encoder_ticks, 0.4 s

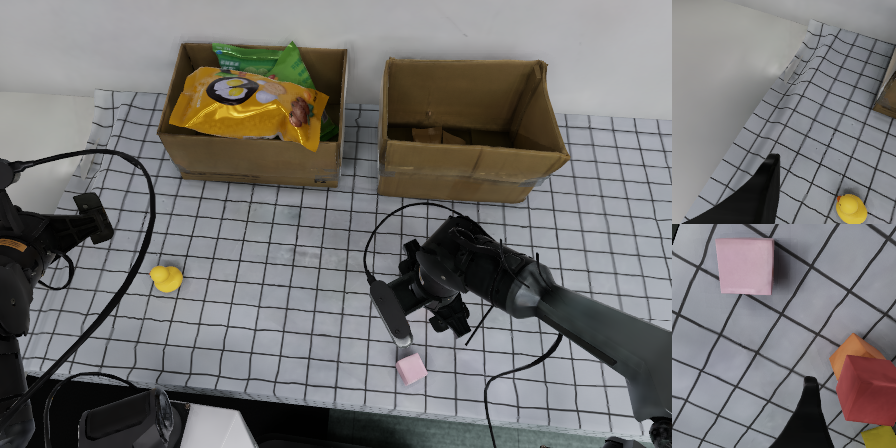R joints 52 97 -65 -7 62 -71, 218 -79 100, 7 -7 -100, 84 54 2, 60. L joints 27 43 -51 2 55 -2, 202 396 296, 65 35 -68, 46 -89 -2, 99. Camera 2 41 787, 43 4 -90, 11 -99 1
2634,3149,1308,1973,2757,1245,60,2357,2534,1462,2067,2676,2024,99

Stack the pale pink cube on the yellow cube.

2565,3050,1560,2330,2600,959,61,2357,2534,1462,2067,2676,2024,100
